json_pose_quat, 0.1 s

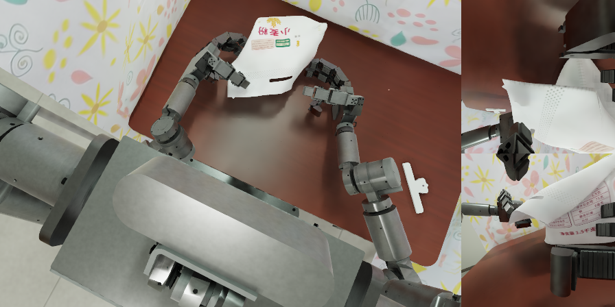R 450 -48 120, -7 99 10, -59 -13 80, 124, tips -61 -30 152, -108 -176 144, -78 -189 143, -6 -90 64. L 405 140 114, 8 -94 -33, 68 29 -67, 126, tips -61 55 144, -109 212 116, -73 217 120, -11 105 33. Camera 64 3 932, 15 7 -99, 44 -90 0
{"right": {"position": [0.450, -0.048, 0.120], "rotation": [0.207, -0.235, 0.627, 0.713], "gripper": 0.124, "thumb": [-0.061, -0.030, 0.152], "index": [-0.108, -0.176, 0.144], "middle": [-0.078, -0.189, 0.143], "ring": [-0.006, -0.090, 0.064]}, "left": {"position": [0.405, 0.140, 0.114], "rotation": [0.243, 0.280, 0.767, -0.524], "gripper": 0.126, "thumb": [-0.061, 0.055, 0.144], "index": [-0.109, 0.212, 0.116], "middle": [-0.073, 0.217, 0.120], "ring": [-0.011, 0.105, 0.033]}}

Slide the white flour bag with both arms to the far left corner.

{"right": {"position": [0.454, -0.034, 0.121], "rotation": [0.202, -0.238, 0.623, 0.717], "gripper": 0.123, "index": [-0.109, -0.178, 0.144], "middle": [-0.078, -0.190, 0.143]}, "left": {"position": [0.403, 0.149, 0.114], "rotation": [0.240, 0.283, 0.772, -0.517], "gripper": 0.124, "index": [-0.108, 0.212, 0.116], "middle": [-0.071, 0.215, 0.121], "ring": [-0.011, 0.105, 0.032]}}
